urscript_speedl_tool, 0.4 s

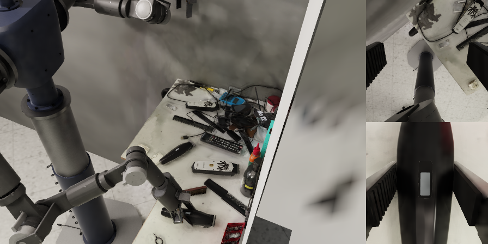R 26 1029 538, 47 88 -10, -22 0 -98, 49. L 3 653 1223, -2 100 -1, 49 0 -87, 75. Camera 1057, 0 72 69, 100 0 0

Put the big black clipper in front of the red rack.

speedl(in_tool([-0.006, -0.007, 0.001, 0.02, -0.01, -0.01]), a=5) # right
rq_move(118) # right
speedl(in_tool([0.000, 0.000, 0.000, 0.00, 0.00, 0.00]), a=5) # left
rq_move(0) # left
